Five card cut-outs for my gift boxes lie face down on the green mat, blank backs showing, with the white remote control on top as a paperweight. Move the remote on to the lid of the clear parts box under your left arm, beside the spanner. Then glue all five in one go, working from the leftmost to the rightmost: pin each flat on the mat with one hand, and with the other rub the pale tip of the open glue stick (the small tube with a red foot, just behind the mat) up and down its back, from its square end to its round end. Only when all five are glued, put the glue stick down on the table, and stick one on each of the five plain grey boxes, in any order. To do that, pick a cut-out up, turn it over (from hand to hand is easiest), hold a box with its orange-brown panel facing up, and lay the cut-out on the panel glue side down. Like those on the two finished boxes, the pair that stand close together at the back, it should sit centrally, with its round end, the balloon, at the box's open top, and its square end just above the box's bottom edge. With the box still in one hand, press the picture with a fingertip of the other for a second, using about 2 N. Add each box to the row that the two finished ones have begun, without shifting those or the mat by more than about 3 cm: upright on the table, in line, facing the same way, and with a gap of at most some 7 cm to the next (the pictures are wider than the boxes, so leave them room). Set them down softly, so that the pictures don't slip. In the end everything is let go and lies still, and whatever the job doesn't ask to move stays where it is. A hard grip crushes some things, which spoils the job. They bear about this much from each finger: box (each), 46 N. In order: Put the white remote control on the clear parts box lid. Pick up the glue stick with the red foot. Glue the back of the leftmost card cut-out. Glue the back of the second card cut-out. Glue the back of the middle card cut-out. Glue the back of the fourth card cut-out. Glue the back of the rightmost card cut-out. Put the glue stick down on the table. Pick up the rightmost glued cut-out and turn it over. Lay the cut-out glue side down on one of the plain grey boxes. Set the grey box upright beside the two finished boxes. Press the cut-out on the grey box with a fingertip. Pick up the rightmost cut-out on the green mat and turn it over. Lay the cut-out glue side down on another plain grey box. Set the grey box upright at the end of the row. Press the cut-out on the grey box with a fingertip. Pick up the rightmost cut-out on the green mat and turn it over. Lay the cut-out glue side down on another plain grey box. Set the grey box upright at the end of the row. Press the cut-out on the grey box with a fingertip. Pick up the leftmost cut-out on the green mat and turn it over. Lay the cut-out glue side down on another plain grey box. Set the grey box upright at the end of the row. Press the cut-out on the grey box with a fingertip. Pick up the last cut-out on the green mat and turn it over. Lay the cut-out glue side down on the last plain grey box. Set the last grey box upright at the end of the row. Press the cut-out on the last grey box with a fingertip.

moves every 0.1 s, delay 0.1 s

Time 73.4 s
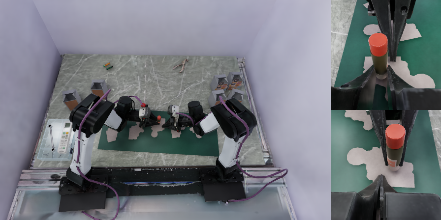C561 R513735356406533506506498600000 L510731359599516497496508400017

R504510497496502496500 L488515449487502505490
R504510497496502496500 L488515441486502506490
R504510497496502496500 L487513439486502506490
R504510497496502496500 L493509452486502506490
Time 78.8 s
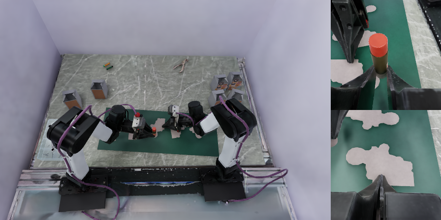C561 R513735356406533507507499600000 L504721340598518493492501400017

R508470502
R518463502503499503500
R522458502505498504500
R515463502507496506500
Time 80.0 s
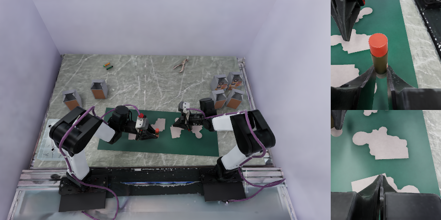C561 R528729356408539509512504599000 L510721338598518490490500401017

R521489502506494505500 L544496515500495501490
R514490501506493505500 L542496516501495501490
R509491502506494506500 L539498516500495501490
R507493503505495506500 L533499514500495502490
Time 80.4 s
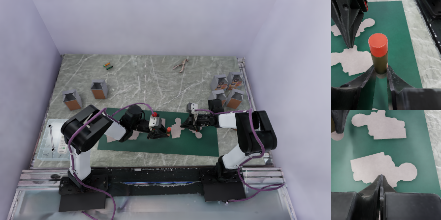C561 R537730355409540509511503599000 L523721340598519490490500401017

R503492503505496506500 L521501512499495502490
R499491505505496506500 L517503510499496502490
R496489507506496506500 L516505509498496502490
R495490509505497506500 L517506509499497501490
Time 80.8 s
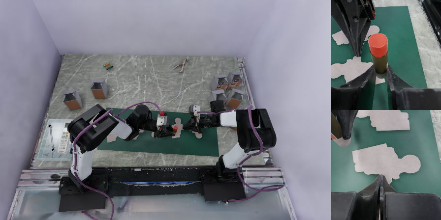C561 R539732354409540508510504599000 L529721341598520492491501400017

R495489509505497506500 L516504507
R495489510505498506500 L514502507
R495488511506498507500 L513499508
R495487511506498507500 L512500508
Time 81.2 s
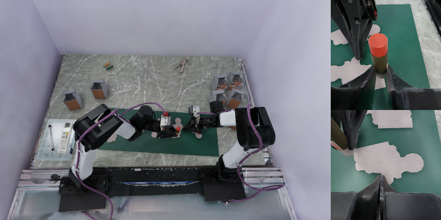C561 R539734353409540506509504600000 L532724342597522492492499400017

R495486511506498507500 L510503507
R495485511506498506500 L508503506
R495485511506498506500 L508499507
R495485511506498506500 L508494507
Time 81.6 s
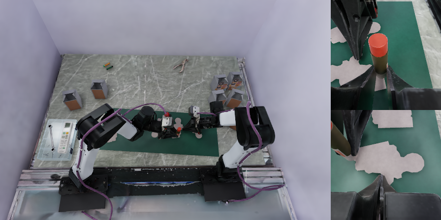C561 R539734353408540506508504600000 L533726342597523492493498400017

R496486510505499506500 L508492507502498498490
R497490508504499504500 L508492507502499498490
R498494504502500503500 L508492507502499498490
R499497502 L506494506
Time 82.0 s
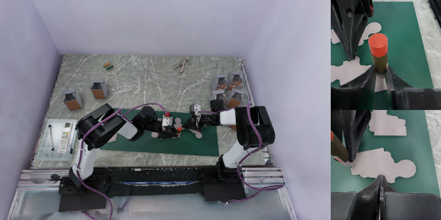C561 R538731356407535506507501600000 L533726342597523493493498400017

L503498503
hold
hold
R501501499
